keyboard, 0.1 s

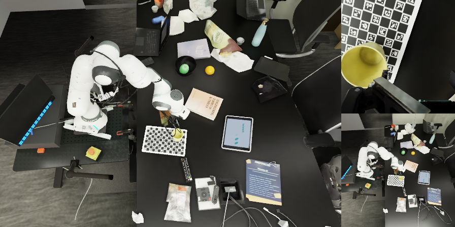R 26 1371 651, -1 100 2, -18 -2 98, 88. Camera 1495, 0 89 46, 100 0 0

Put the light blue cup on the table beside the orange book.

> a5 r3 w14
